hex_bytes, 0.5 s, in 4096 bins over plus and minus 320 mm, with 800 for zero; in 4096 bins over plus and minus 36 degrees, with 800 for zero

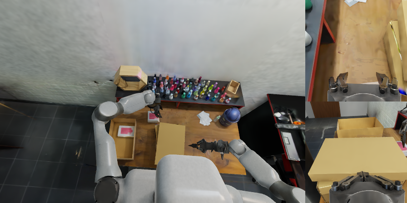R 280 1113 195, -81 57 12, 14 0 99, 0. L 97 1192 472, 42 91 -4, -8 0 -100, 71. Camera 1296, 2 90 44, 100 -2 0

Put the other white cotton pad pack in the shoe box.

800800800800800800FFF6E681E7C28077FC7DA000
